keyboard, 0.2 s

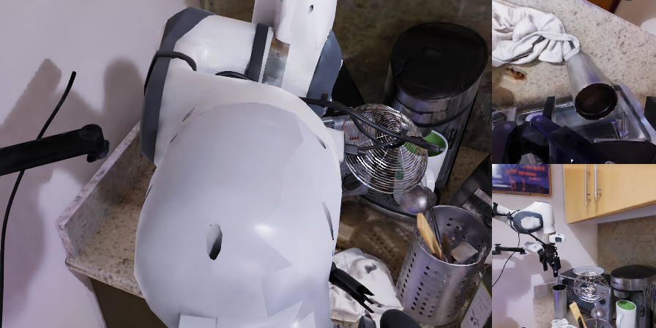R 17 614 594, -11 99 12, -99 -11 0, 83. Camera 915, -1 71 70, 100 1 0

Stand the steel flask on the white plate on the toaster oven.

> a2 f12 w12 i6 q8
